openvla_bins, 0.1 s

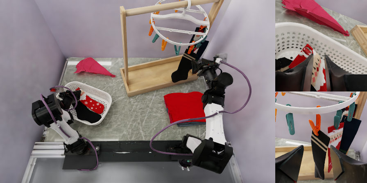R 316 -163 782, -23 -91 34, 97 -19 15, 52. L -402 -1 1005, 14 -81 57, 90 -14 -42, 24. Camera 957, 2 -52 -85

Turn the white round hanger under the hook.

129 119 136 128 119 115 157 126 130 125 124 125 126 71
